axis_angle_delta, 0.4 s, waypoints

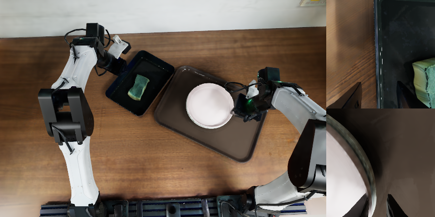R 328 -258 41, 11 25 -96, -38 -88 -28, 19. L 535 178 56, 24 -36 -90, -58 -80 17, 36. Camera 70 26 790, 36 -1 -93, -4 -100 0

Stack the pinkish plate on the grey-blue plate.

right position: -2.2 -4.5 -0.2; rotation: 0.28 0.35 0.89 0.8; gripper: 2.0
left position: 0.1 0.0 -2.1; rotation: 0.43 -0.79 0.45 0.9; gripper: 3.5
